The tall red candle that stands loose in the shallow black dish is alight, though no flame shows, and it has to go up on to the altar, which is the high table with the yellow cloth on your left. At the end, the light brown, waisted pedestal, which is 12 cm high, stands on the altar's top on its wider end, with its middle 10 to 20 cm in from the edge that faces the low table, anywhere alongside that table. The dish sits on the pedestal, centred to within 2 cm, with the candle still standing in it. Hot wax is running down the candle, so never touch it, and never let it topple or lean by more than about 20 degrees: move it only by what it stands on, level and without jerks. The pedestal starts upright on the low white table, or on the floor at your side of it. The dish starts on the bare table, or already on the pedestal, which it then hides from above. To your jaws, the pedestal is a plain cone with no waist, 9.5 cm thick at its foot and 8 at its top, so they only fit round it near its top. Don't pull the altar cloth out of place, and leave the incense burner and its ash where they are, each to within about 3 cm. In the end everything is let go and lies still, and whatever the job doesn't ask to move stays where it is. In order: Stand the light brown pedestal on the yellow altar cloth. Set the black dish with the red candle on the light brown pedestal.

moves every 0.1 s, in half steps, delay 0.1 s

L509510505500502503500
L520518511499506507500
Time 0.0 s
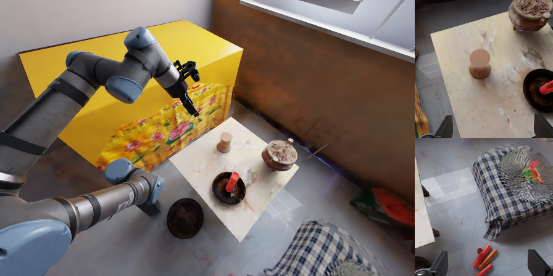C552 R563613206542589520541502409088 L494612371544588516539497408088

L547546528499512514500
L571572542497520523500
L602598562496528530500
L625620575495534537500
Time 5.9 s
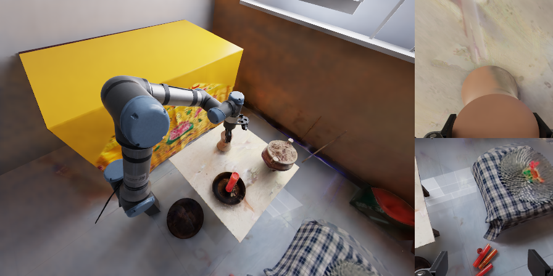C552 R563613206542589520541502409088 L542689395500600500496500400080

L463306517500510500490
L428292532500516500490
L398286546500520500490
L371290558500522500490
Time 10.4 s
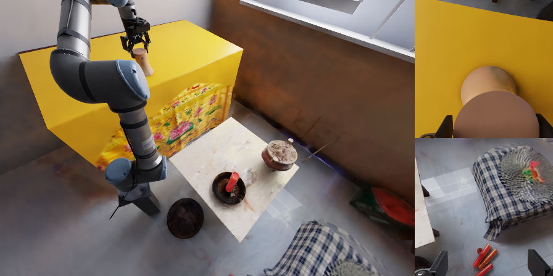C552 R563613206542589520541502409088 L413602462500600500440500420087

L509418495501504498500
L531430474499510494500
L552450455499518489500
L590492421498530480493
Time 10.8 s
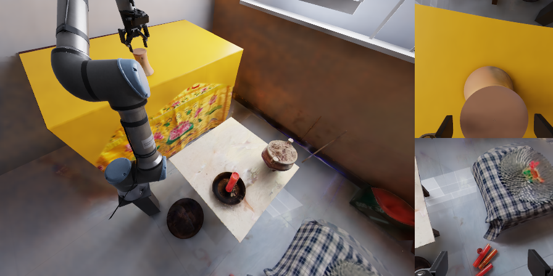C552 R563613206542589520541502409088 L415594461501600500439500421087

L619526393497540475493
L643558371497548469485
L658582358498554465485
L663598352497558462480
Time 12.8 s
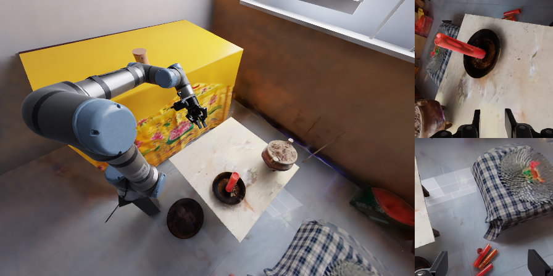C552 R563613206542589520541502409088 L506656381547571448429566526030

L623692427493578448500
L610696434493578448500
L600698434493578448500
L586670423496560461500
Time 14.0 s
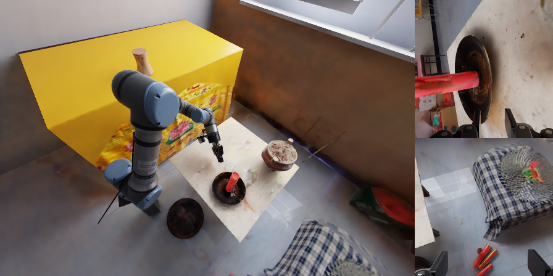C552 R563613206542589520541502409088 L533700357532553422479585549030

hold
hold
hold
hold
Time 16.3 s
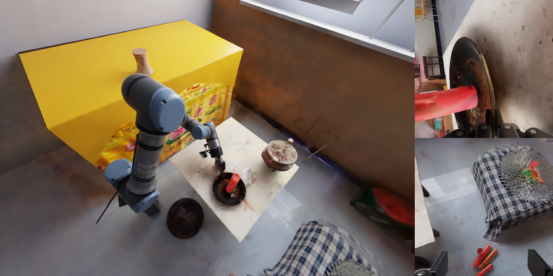C552 R563613206542589520541502409088 L537711339533550420481587546007

L502496501490500497493
L502494501488500496493
L500490500488500496500
L500486500487500494500
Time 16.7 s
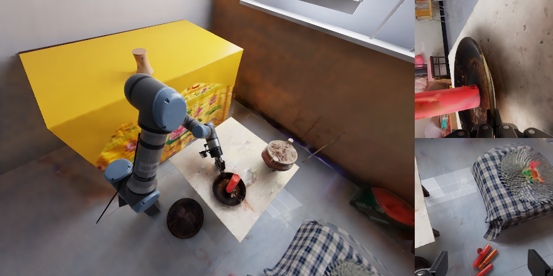C552 R563613206542589520541502409088 L537710339534546418483589542004

L500478503487500494500
L500470503489500494496
L500468503493500497496
L502466501
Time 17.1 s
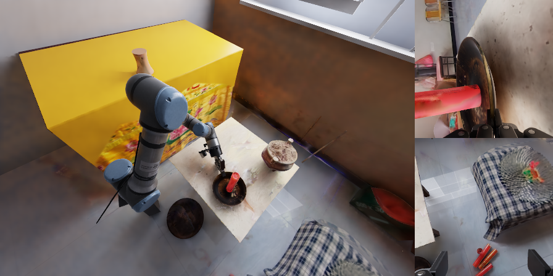C552 R563613206542589520541502409088 L537708338534540415485592537004

L502474501
L502480501
L500488503
L500494503
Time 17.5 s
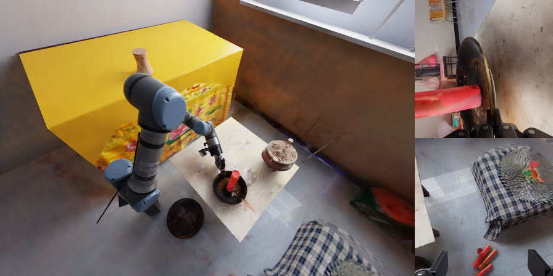C552 R563613206542589520541502409088 L537705338535539415485592536004

L502496504
L502498504
L502498501
hold
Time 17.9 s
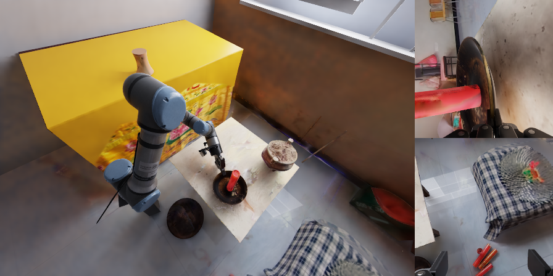C552 R563613206542589520541502409088 L537705339535539415485592536004

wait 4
L500492500
L500484500
L500462500
L500442500
L499416502500498500496
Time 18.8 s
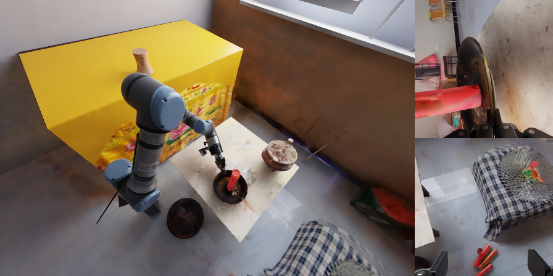C552 R563613206542589520541502409088 L537702339535539415485592536004

L496394502
L483376512500486500496
L469366519500476500496
L445356536500464500496
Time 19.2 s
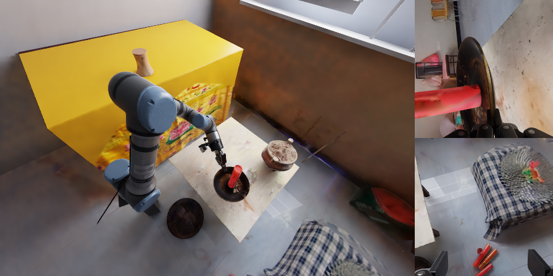C552 R563613206542589520541502409088 L537691339536539415485592536004

L425350545498456499496
L405348557498450499496
L392350564498448499496
L381354568499446502496
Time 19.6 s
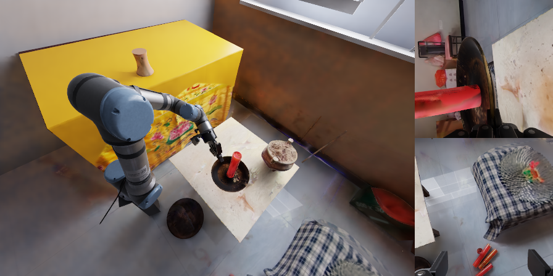C552 R563613206542589520541502409088 L529673345550539423479592533004

L375358572499446502496
L370362575499448502496
L367364575500448500496
L365368578500450500496
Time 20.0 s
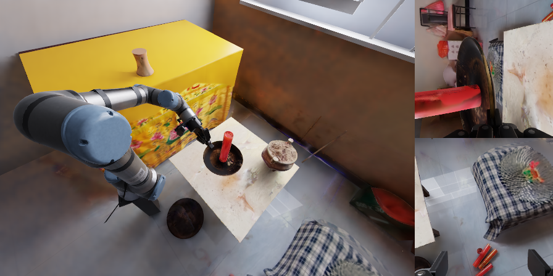C552 R563613206542589520541502409088 L514655354566539436472592527004

L365370581500450500496
L364370586500452500496
L363372587500454500496
L360374590500454500496
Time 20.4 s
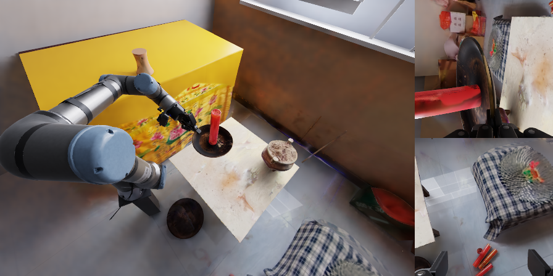C552 R563613206542589520541502409088 L498639364578539451467592520004

L359374592500456500496
L358376593500456500496
L359378595500456500496
L358380596500458500496
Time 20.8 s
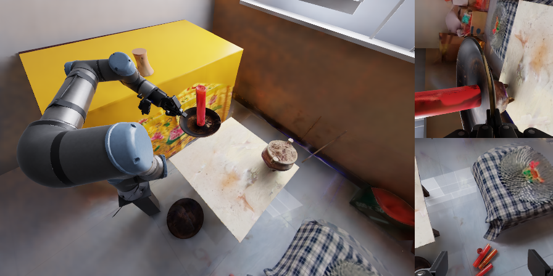C552 R563613206542589520541502409088 L481624376586539467464592514004

L357382598500458500496
L356384599498460499496
L354384601498462499496
L355388604498462499496
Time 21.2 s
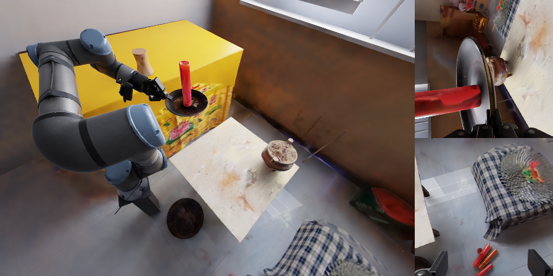C552 R563613206542589520541502409088 L464610388590539483462592507004

L353388605500464500496
L354392608500464500496
L352394610500466500496
L351400614500466500496
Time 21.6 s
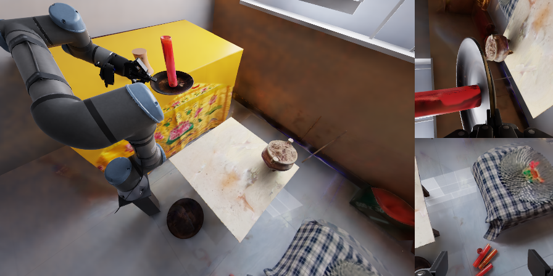C552 R563613206542589520541502409088 L447596401592539497461592501004

L350404616498466499496
L351410621498468499496
L351416624498468499496
L350428631500470500496
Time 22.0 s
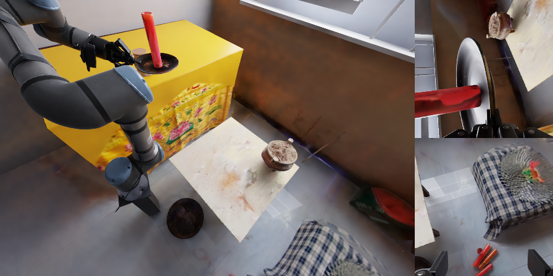C552 R563613206542589520541502409088 L429584415592539510461592496004

L349438635500470500496
L354456642500472500496
L359472646500474500496
L374488640500476500496
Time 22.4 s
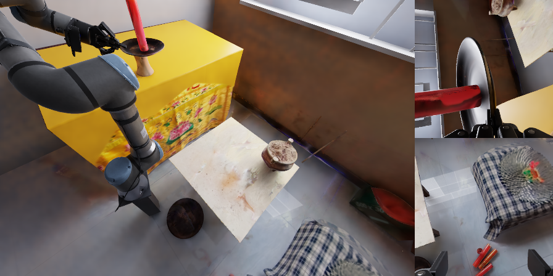C552 R563613206542589520541502409088 L412576431590539521462592491004

L388500633500478500496
L410508615500482500496
L431514598498486499496
L462524575498490499496
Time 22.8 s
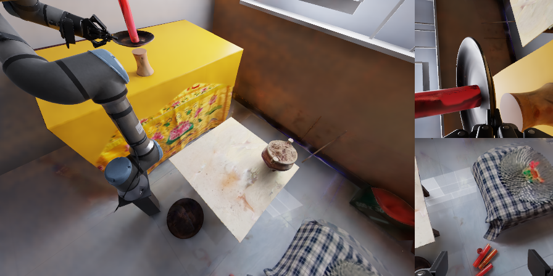C552 R563613206542589520541502409088 L398575447587539529463592487004

L488532557498494499496
L505534538
L516532525
L513524516
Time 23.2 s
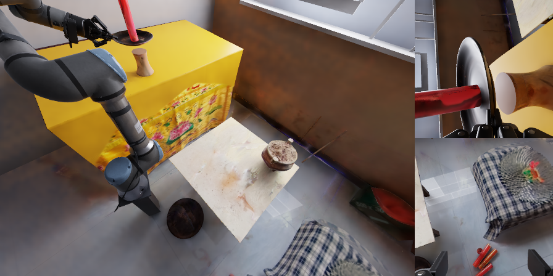C552 R563613206542589520541502409088 L395579455586539532464592486004

L511514509
L507508503
L503504503
hold
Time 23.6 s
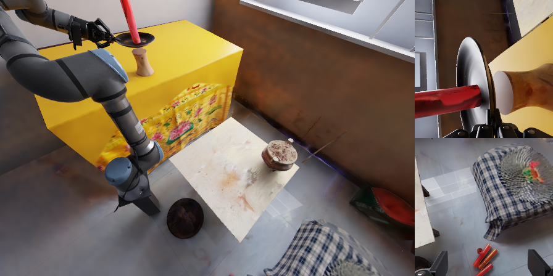C552 R563613206542589520541502409088 L396581456586539532464592486004

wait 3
L502506501
L503512500
L503526500503500500496
L504538501
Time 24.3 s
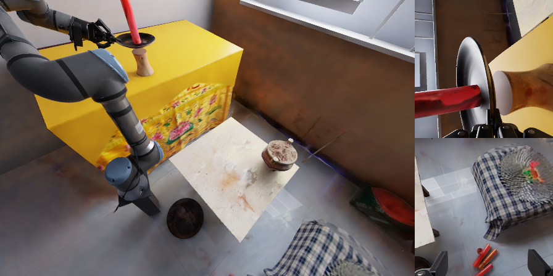C552 R563613206542589520541502409088 L397582456586539532464592485004

L503546500
L503550500504500501496
L503546500
L501540498
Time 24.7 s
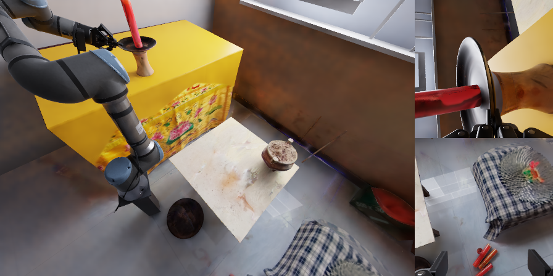C552 R563613206542589520541502409088 L397587456586538533464592487004

L500530500
L500522500
L500514500
L498510499
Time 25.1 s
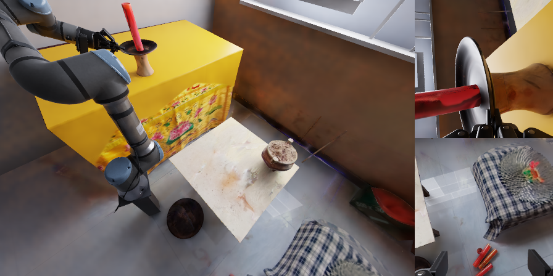C552 R563613206542589520541502409088 L397590456586538533464592488004

L498508499
L498508499
L498506499
L498506499
L498506499
L498506499
L498504499
L498500499
L498498499
L500496500
hold
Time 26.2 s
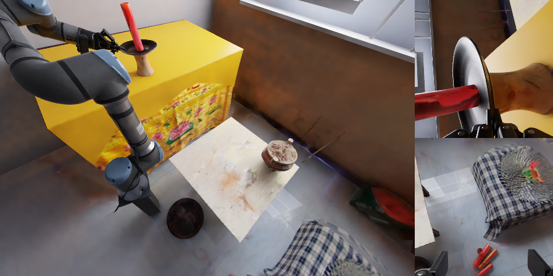C552 R563613206542589520541502409088 L397591456586538533464592488004

hold
hold
hold
hold
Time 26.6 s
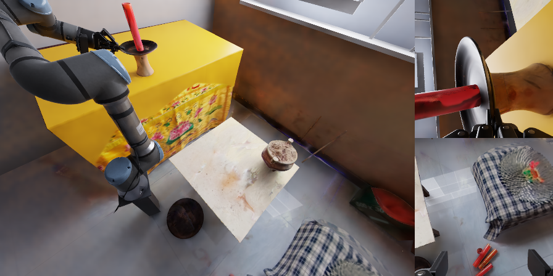C552 R563613206542589520541502409088 L397590456586538533464592488004

hold
L498500499502500501514
L497500497502500501511
L496498499502500501515
L494498498502500501515
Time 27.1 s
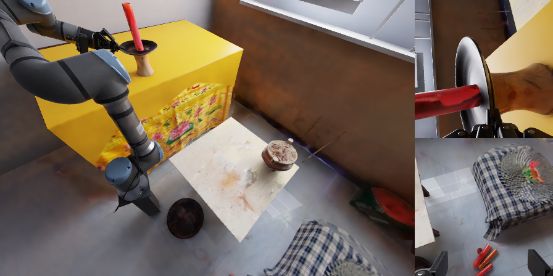C552 R563613206542589520541502409088 L397590456586538533464592488006

L487492494500500500512
L479486491
L451468481500500500510
L427452472500500500508
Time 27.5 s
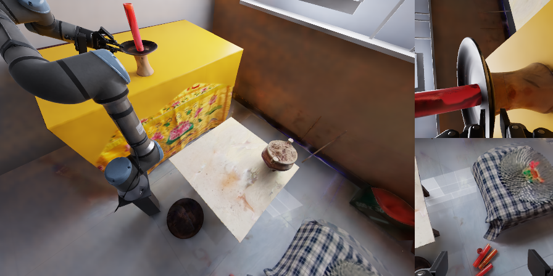C552 R563613206542589520541502409088 L396589455586539533463592488019

L406438463500500500518
L395430459500500500518
L406438463500500500518
L423450468500500500513
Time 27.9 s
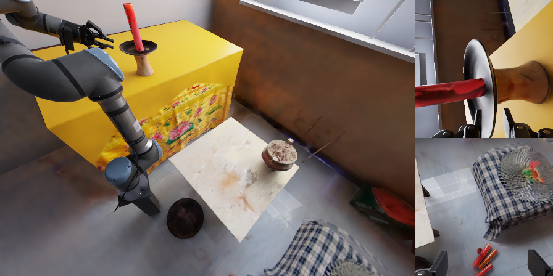C552 R563613206542589520541502409088 L386583452586539533463592488029

L448466479500500500509
L469480488
L482490493
L493496497
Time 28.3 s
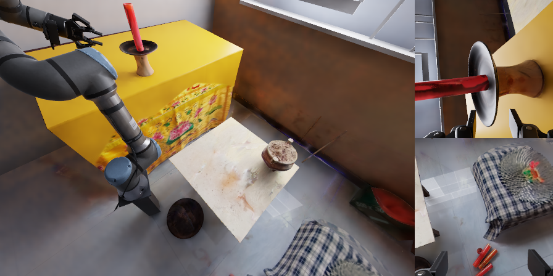C552 R563613206542589520541502409088 L379578449586539533463592488040

L496498499
hold
hold
hold
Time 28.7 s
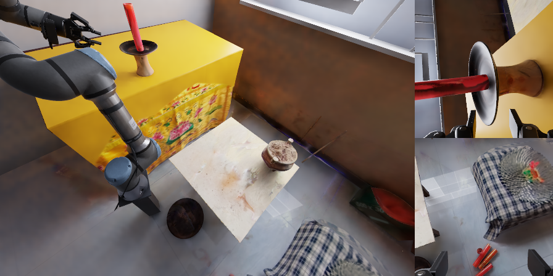C552 R563613206542589520541502409088 L378577449586539533463592488040

hold
hold
hold
hold
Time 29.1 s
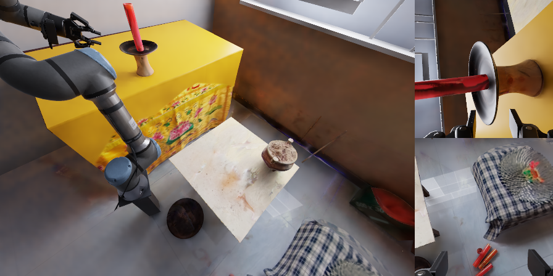C552 R563613206542589520541502409088 L378577449586539533463592488040

hold
hold
hold
hold
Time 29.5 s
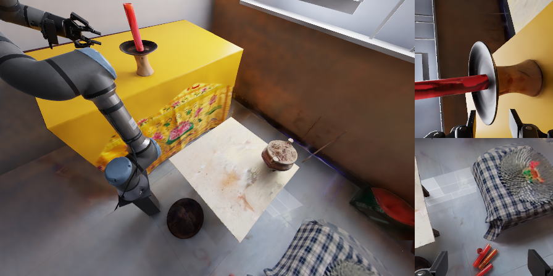C552 R563613206542589520541502409088 L378577449586539533463592488040

hold
hold
hold
hold
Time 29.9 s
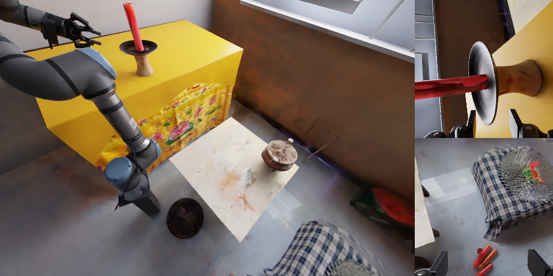C552 R563613206542589520541502409088 L378577449586539533463592488040

done
